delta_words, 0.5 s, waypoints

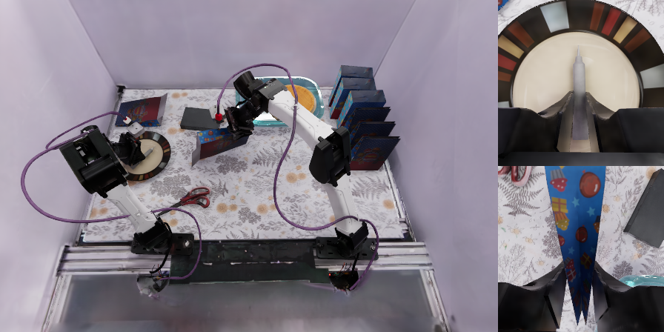R -43 775 567, -64 77 -8, -31 -16 94, 29. L -401 913 562, 48 67 56, 77 -1 -64, 17. Camera 942, 1 87 49, 100 -1 0

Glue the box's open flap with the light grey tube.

R right 0 close 29 L right 6 up 34 near 6 tipnear 1 cw 1 tipright 1 close 17
